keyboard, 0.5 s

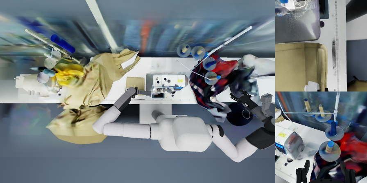R 705 825 54, -31 58 75, 93 3 37, 70. L -35 1134 63, 0 100 -1, -4 -1 -100, 10. Camera 1265, 0 100 8, 100 0 0

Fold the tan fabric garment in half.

L> d3 r16 w70 x10
